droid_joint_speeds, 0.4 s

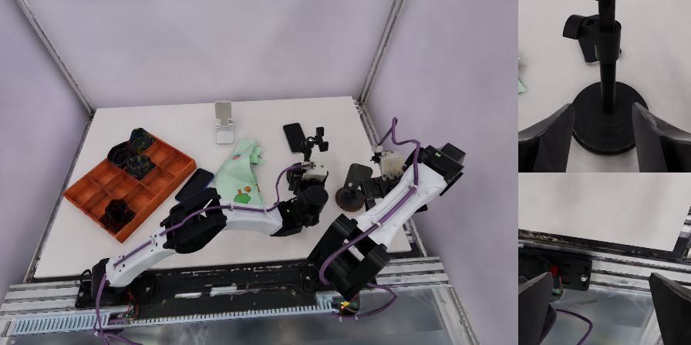R joints -53 60 61 -82 -18 -60, 110 -412 172, 33 7 -94, 16 -99 -1, 86. L joints -76 148 109 33 -67 -4, 303 -247 102, 99 -15 -6, -15 -99 -3, 50. Camera -203 -71 835, 57 -4 -82, -7 -100 0

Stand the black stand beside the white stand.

[0.00, 0.00, 0.00, 0.00, 0.00, 0.00, 0.00, 0.00, 0.00, 0.01, -0.02, -0.01, -0.01, 0.42]
